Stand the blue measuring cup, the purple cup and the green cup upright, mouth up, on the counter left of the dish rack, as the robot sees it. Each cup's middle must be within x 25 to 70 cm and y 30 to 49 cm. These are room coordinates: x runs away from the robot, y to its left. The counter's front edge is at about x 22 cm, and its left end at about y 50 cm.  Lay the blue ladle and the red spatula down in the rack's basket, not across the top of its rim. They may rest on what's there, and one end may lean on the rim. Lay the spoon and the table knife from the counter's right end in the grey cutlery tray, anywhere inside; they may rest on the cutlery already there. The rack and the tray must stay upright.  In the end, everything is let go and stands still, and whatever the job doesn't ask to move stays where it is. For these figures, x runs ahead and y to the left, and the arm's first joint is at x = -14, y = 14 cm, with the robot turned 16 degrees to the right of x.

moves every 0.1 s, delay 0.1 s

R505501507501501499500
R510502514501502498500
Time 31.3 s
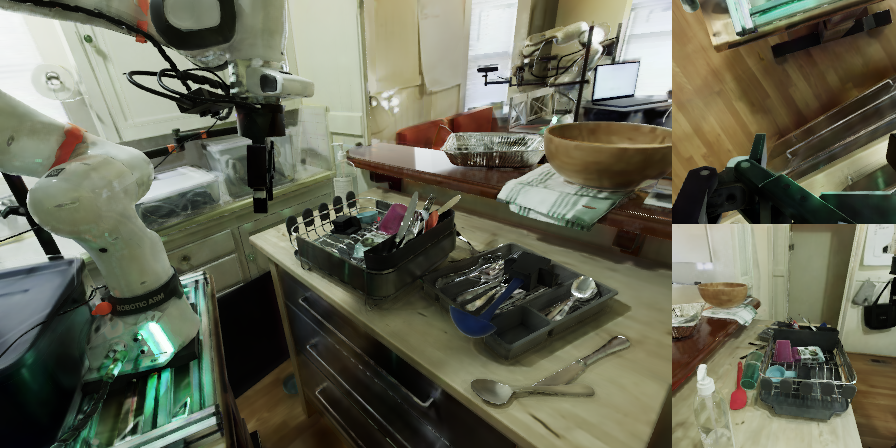C526 R463552376487598485489514598084e355465374

R521503531502504495500
R531505546503506492500
R541506562504508490500
R547506571505509489500
R552506575505510489500
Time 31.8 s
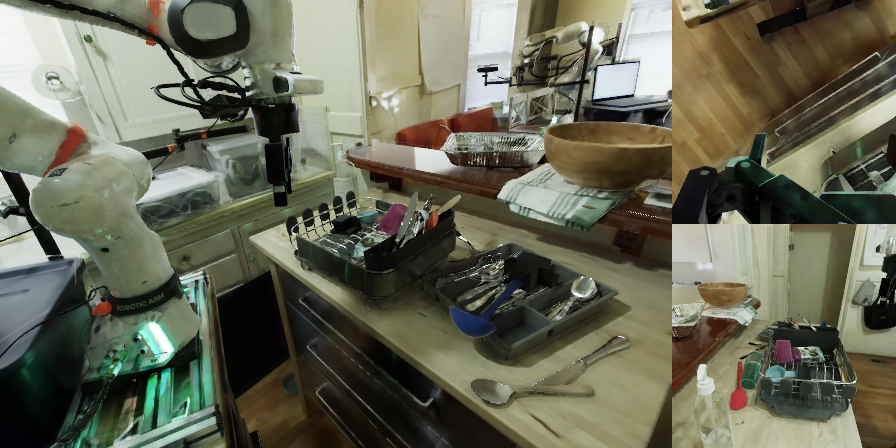C526 R473554391498599490496510599084e360462375

R554506577505511489500
R555507577506511489500
R556508578506511490500
R556508578507511490500
R556508579507512490500
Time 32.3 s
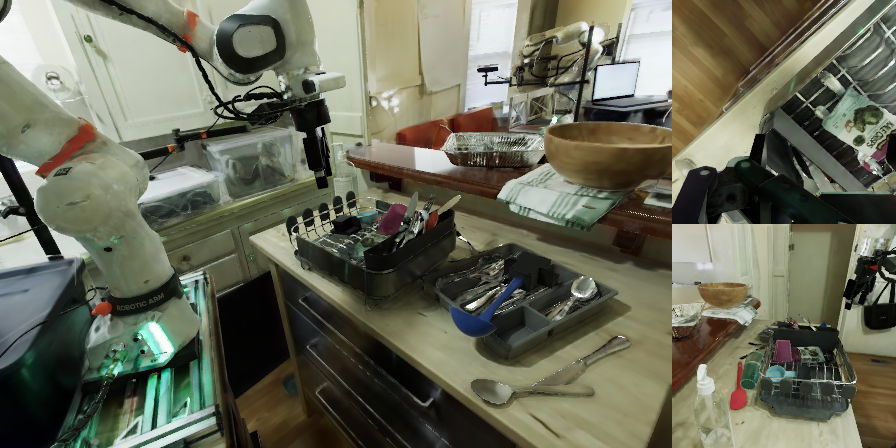C526 R492556418514599496509503600084e376456380

R556512579507512489500
R557516579507512489500
R558526574507512487500
R559534569507512487500
R554546557507512487500
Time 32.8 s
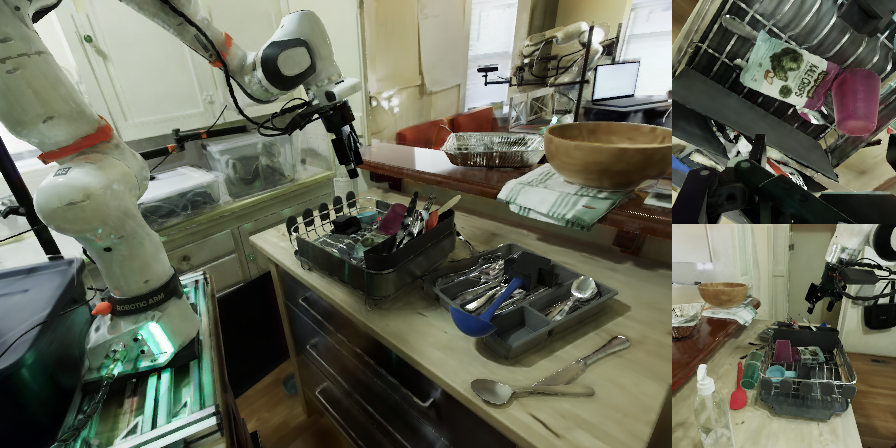C526 R511562446531595501522492597084e398454389

R549554548507512488500
R540554535507510490500
R532550526507509491500
R525537518506507494500
R520525513505505495500
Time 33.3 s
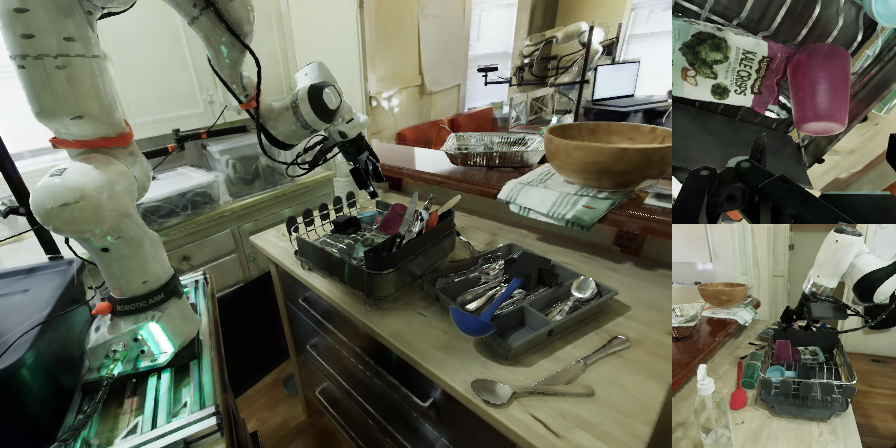C526 R523582457544590502531483593084e420458394

R515512510503503497500
R510502508502502497500
R507498507502501498500
R505496505
R505497503
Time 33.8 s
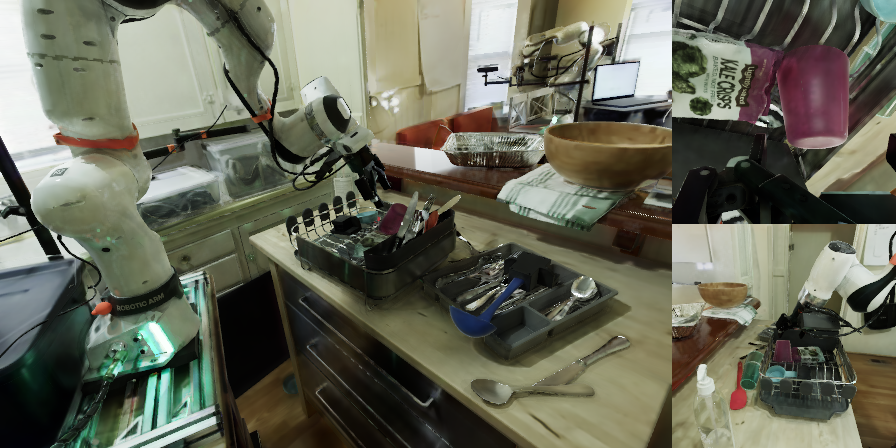C526 R525585459545589503533480592084e427461395

R505497502
R504498502
R502499502
hold
hold
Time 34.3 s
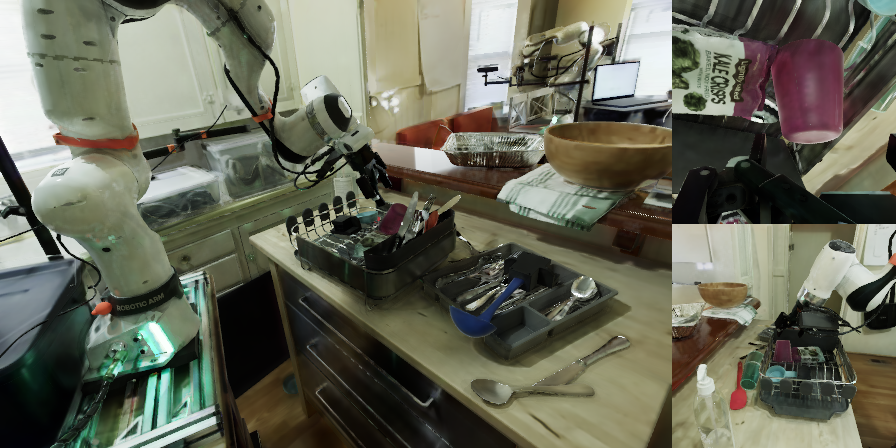C526 R526584460547588504533479592084e427461396

hold
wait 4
R504508499
R508516499
R513529499
R518539499499499501500
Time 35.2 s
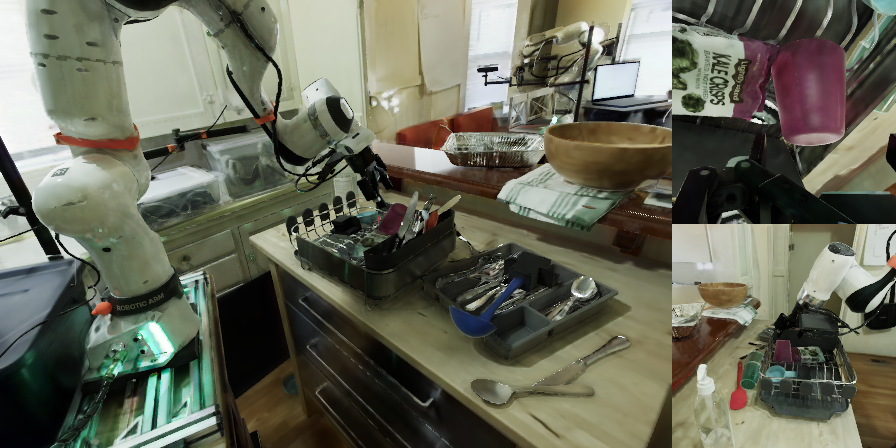C526 R527587459547588503533479592084e429462396

R520542501
R521541504
R518533506
R516525506
R511514506
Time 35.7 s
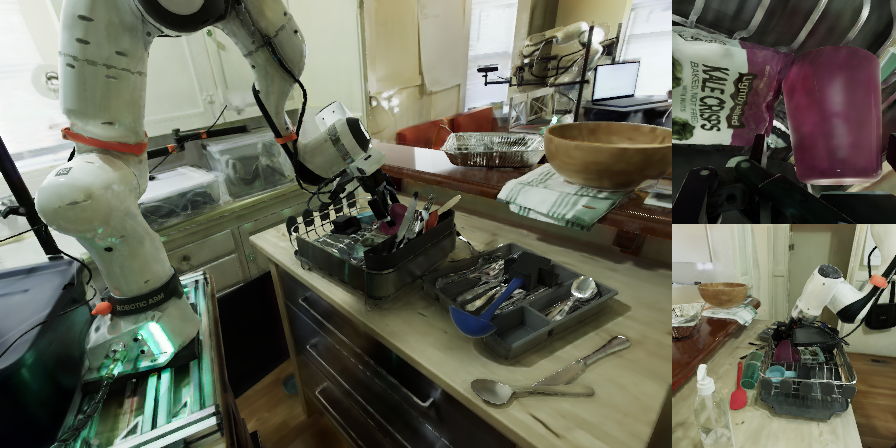C526 R533602458546589503532481593084e441469399

R507506505
R504500504501500499460
R502497502501500499460
R501497501501500500460
R500498500500500500460
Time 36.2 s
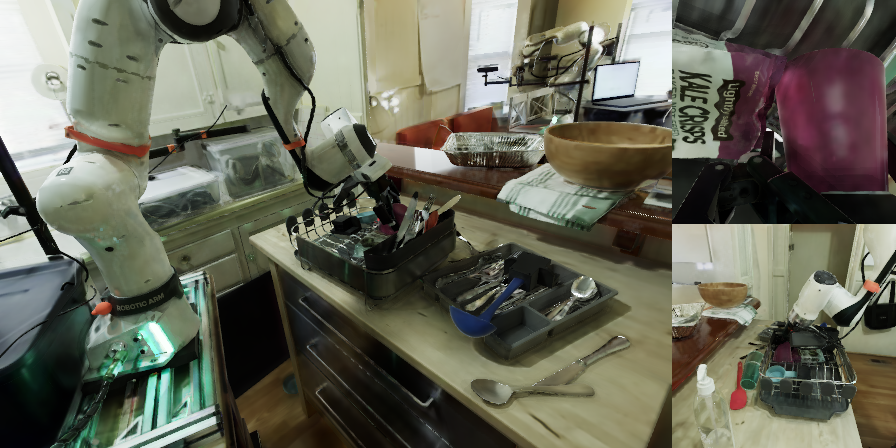C526 R535604459546589503532480593070e444472400

R500498500500500500460
R500498500500500500460
R500498500500500500460
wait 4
R498489500
R497480500
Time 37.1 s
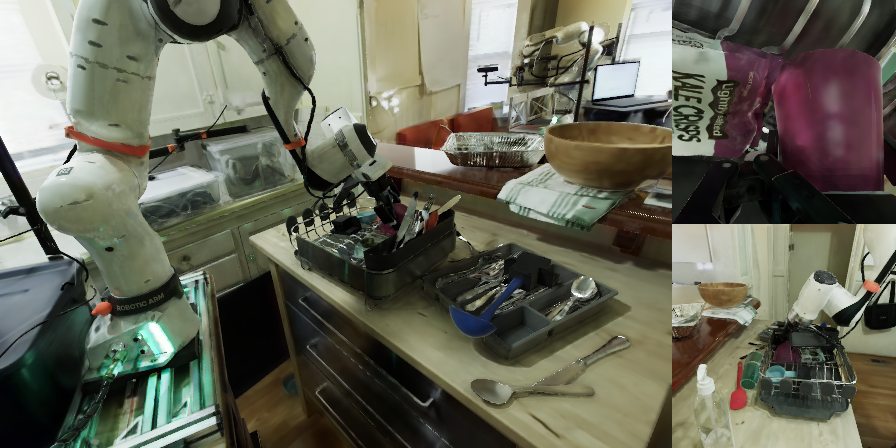C526 R535603460546589503532480592067e443471400

R495459501
R492443500
R488437496
R486438490496499500490
R484453487495499501490
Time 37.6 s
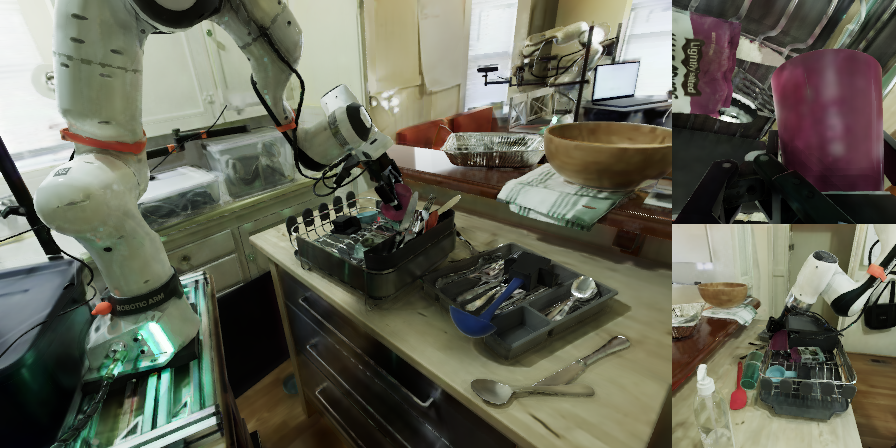C526 R537588464547588507533475591067e437466398

R484467486495499501490
R486485486495499502490
R488496487495500502490
R490502488496500502490
R492504490496500502490
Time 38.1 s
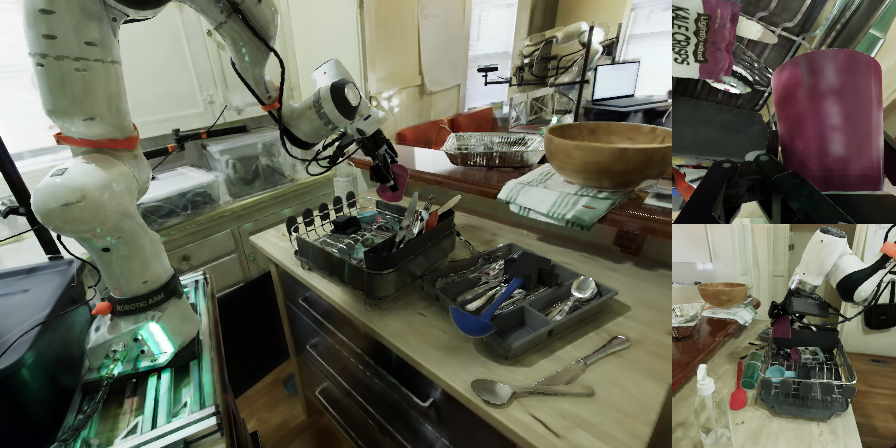C526 R535576463548588506532476592067e428461395

R493503491496500502490
R494502492496500502490
R495501493497499502490
R496499495
R498499497
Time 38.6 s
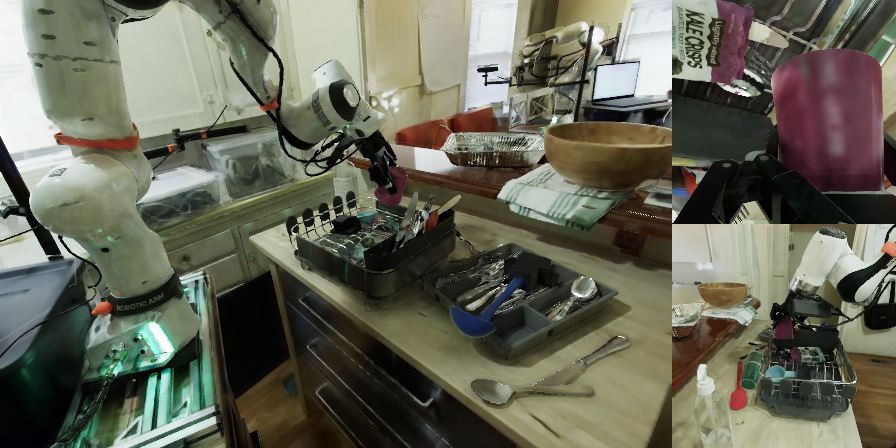C526 R533577461546589504533479592067e427461395

R499499498
hold
hold
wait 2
R493500505499498502490
R485499509499496503490
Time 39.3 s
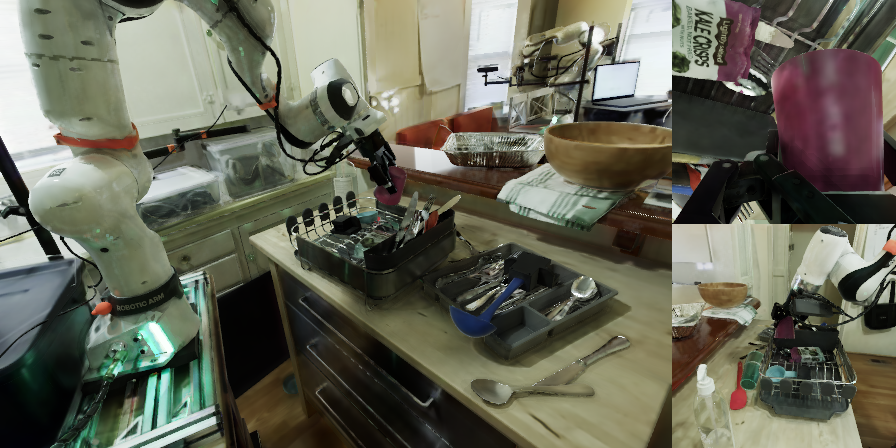C526 R533577460545589503532480593067e426460395

R467496517497491508490
R452493523496487511490
R436490529494483515490
R426487533493480516490
R422487534493478518490
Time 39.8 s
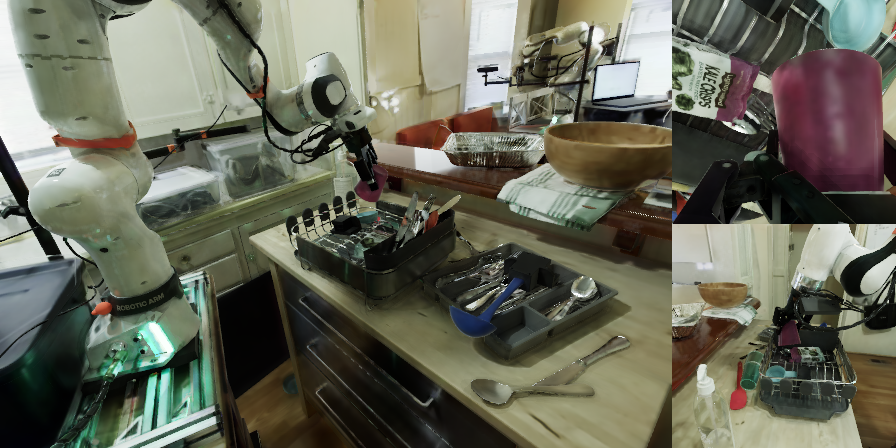C526 R517576469532595505521487597067e421459396

R421487534493477518490
R422491534493477520490
R424494535493478522490
R426500536493480525490
R427505537493481527490
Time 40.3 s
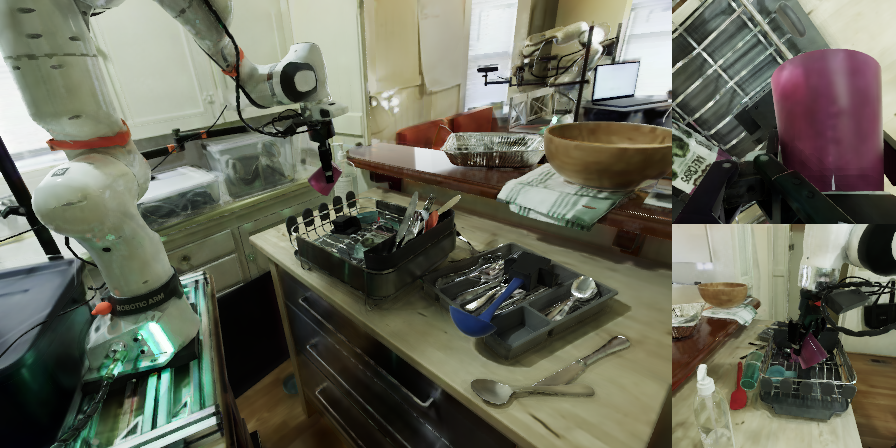C526 R484574481503600500493500600067e413457399

R429515538492483531490
R431524539492484534490
R433531540491486536490
R434535541491487537490
R440543539491489535490
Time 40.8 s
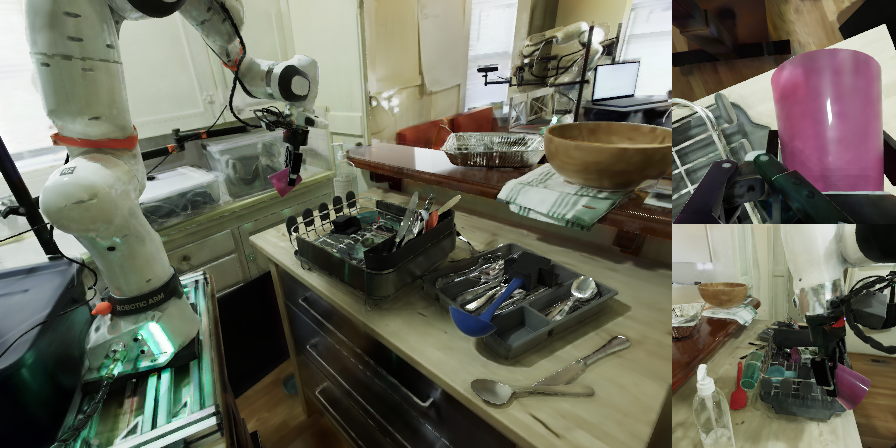C526 R451578491467593485469505595067e423462406

R445550538492490533490
R461563532493493525490
R475574527495496519490
R492577520496499511490
R504576513497500504490
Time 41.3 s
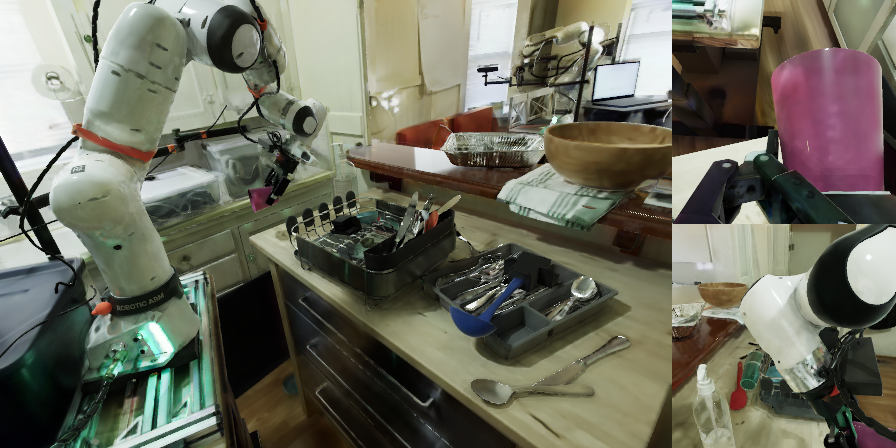C526 R428598500438573471456498590067e443481421

R512566511
R514556511499501497490
R514546510499501496490
R514541509499501495490
R513538508499500494490
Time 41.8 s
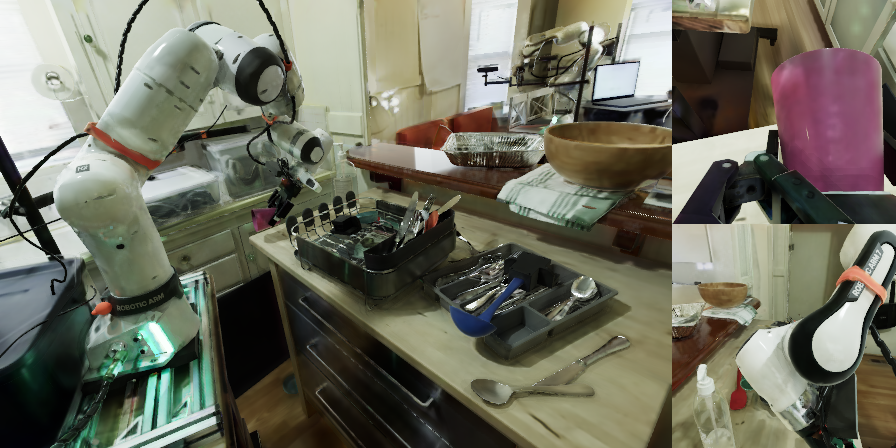C526 R428613501435570471456497590067e450493427

R513537507499500494490
R512531506499500494490
R512526505499501495490
R513522505499501495517
R514520504499501494517
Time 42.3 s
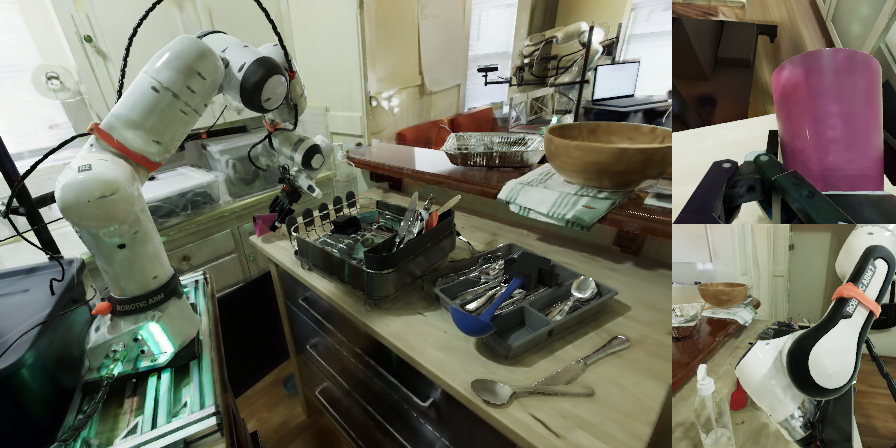C526 R428618502435570470456497590067e450496429

R513520504499501494517
R513520503499501494513
R509518503499501496500
R505513503498501497500
R502507502
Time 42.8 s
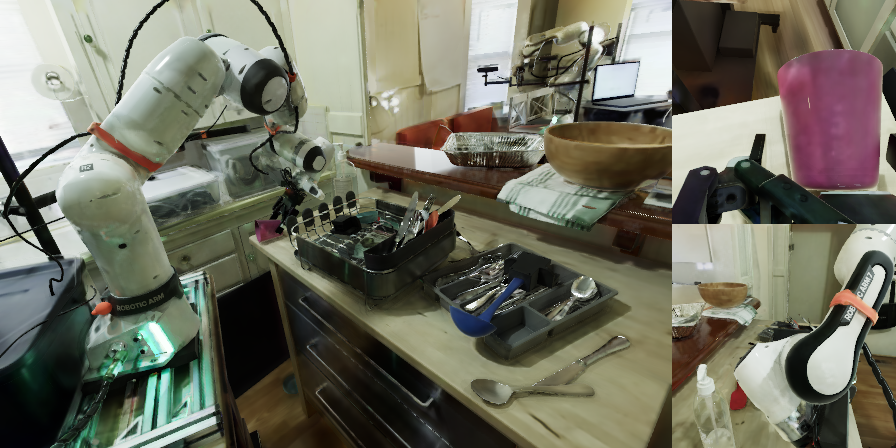C526 R431622502438573471456499590084e450498430

R501502502
hold
R501497500
R500497499
R499498498
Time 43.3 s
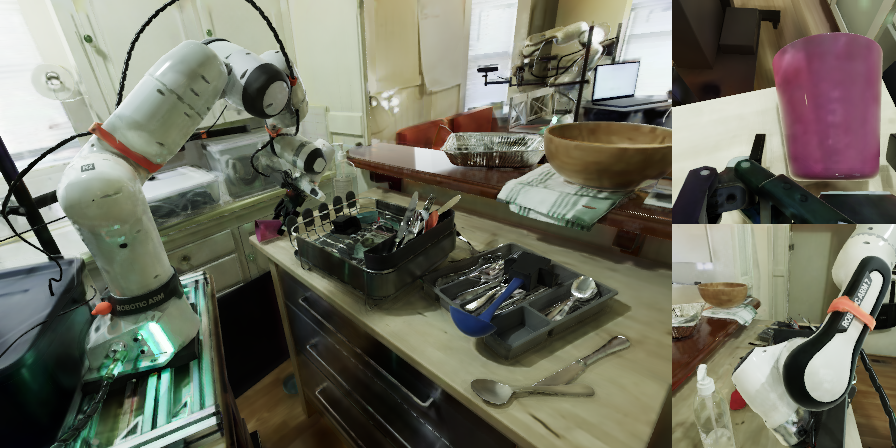C526 R431623503439573470457500590084e450499431

R499498497
R499498497
R499498497
R499498497
R499498497
R499498497
R499498497
R499498497
R499498498
R500497498
R500497498
R500497499
R500498499
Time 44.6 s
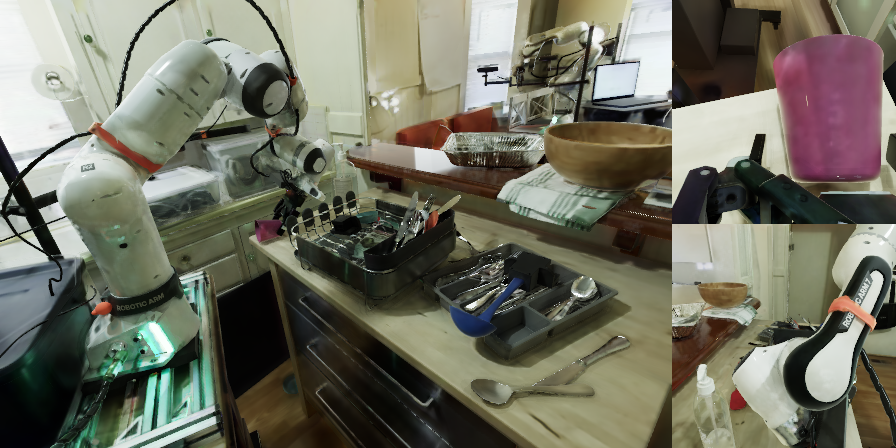C526 R431623503439573470457501590084e450499431

hold
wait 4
R499500501502500497500
R498499501504499494500
R498499501509499485500
R498499501512499477500
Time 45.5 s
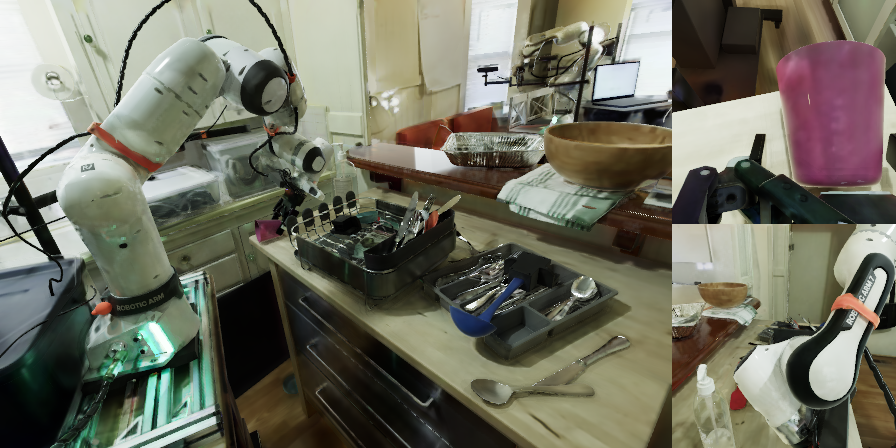C526 R431623503441576471456500590084e448495430

R496496498516499469500
R495493495518499464500
R495491492519498461500
R495489490519498459500
R498490490520499459500
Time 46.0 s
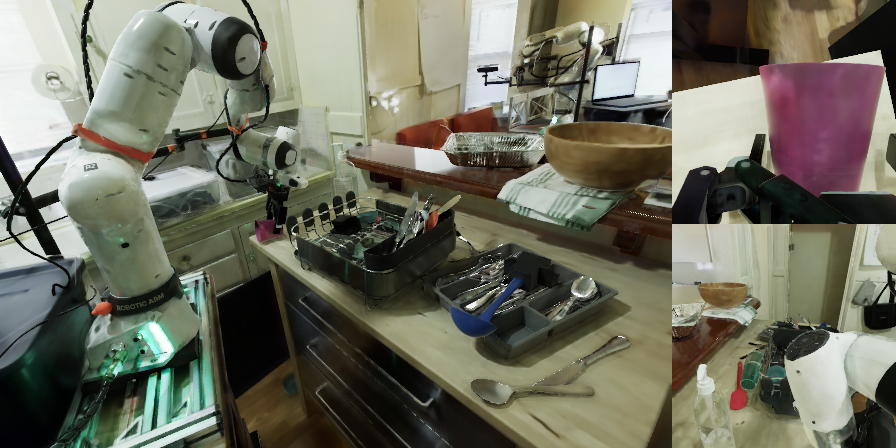C526 R429623504478597489454500589084e434479426

R499490493521499460500
R499491496519500466500
R496491499517500475500
R494494503515500479500
R496495506514499483500
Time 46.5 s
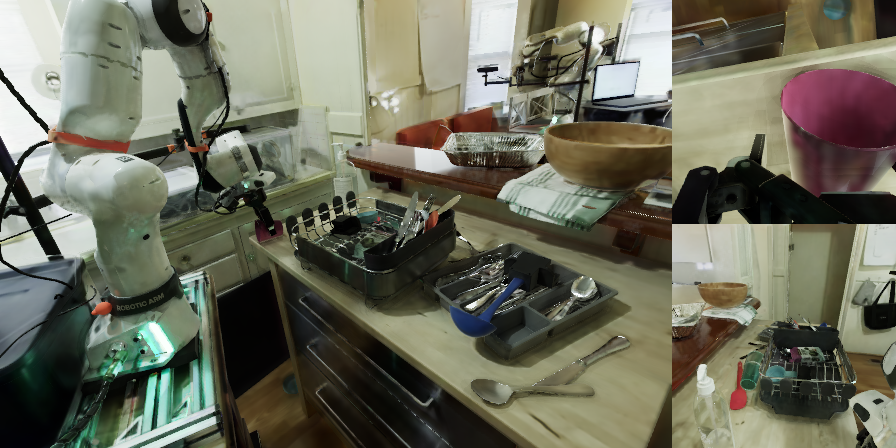C526 R430622501520598507454504589084e414469427

R497498507515499480500
R496501506514499480500
R496501507512499483500
R497502508511499483500
R498504508510499483500
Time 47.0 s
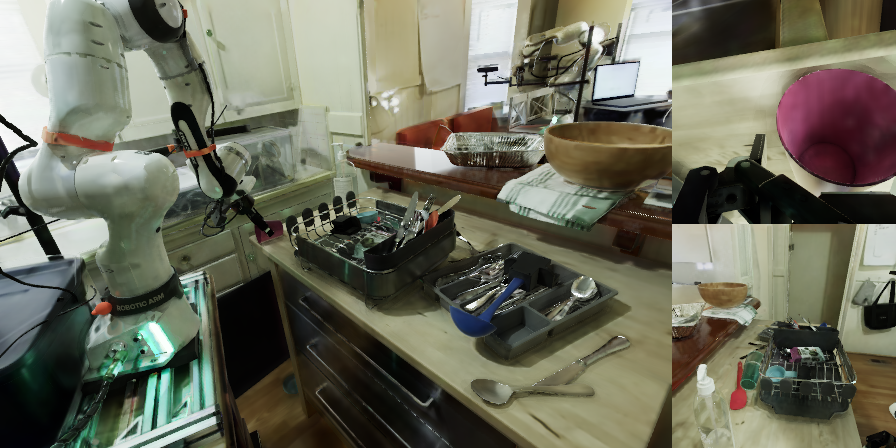C526 R430621501546586523454501589084e402469429

R499506506508499486500
R498507505506499489500
R497507504503499494500
R498507504501499497500
R498506504500498499460
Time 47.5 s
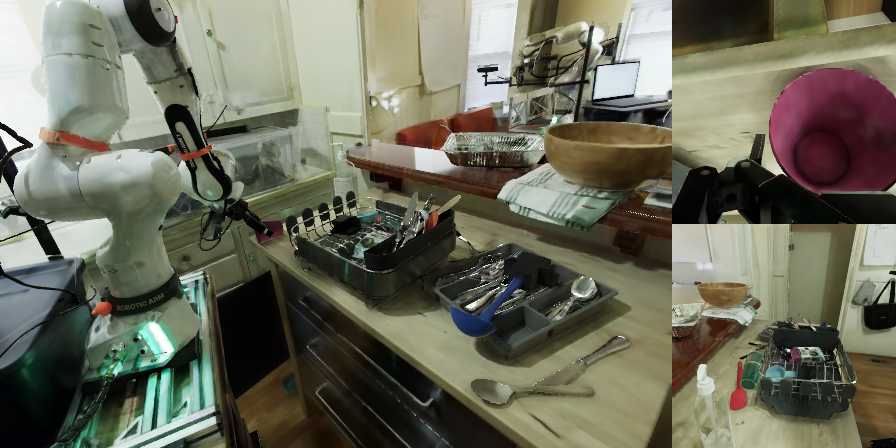C526 R430621502557577529455500589084e397469431

R498506504500498499460
R497506504500498499460
R497506503500499499460
R497506503500499500460
R497506503499499500460
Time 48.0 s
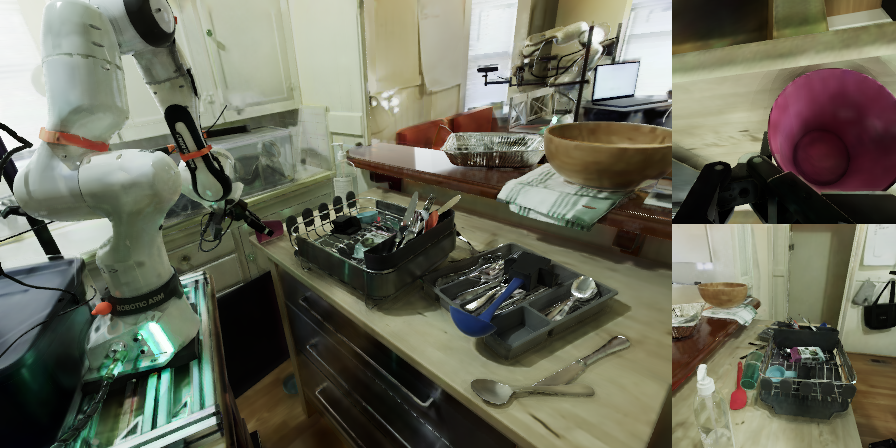C526 R430621502558576530454500589073e396470431

R497506502
R498506501
R498506501
R498506501
R498500500498500504490
R498493500496500507490
R497482500494500511490
R497471500492499515490
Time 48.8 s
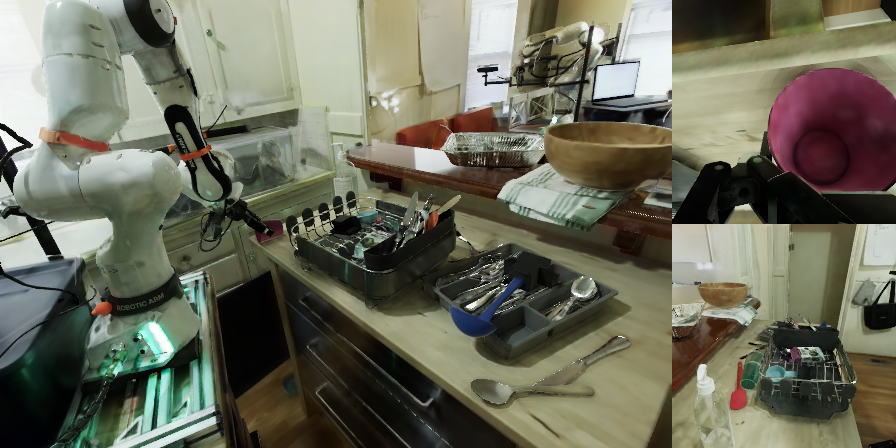C526 R430621503557577529454500589073e397469431

R499467499493499514490
R501465499495498512490
R500472496497498508490
R498481493498498506490
R496487492498498504490
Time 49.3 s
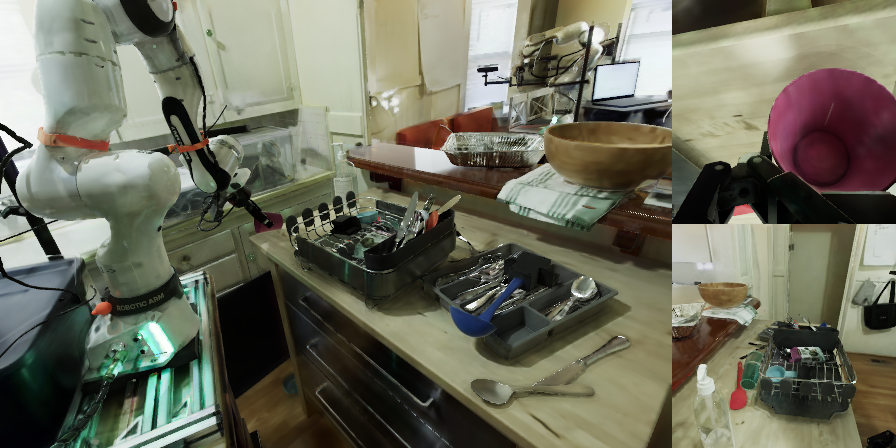C526 R430614505548585524455500589073e400466426

R496490493498498504490
R497491494499498503490
R497490495499498503490
R499490495499498502490
R500492496
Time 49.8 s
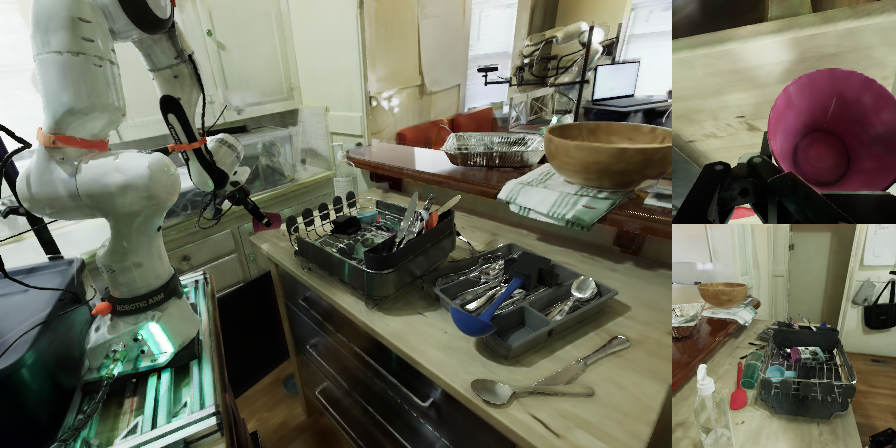C526 R429613503545586523455500589073e400465424

R500494497
R499498499
hold
R499503501
R500503502
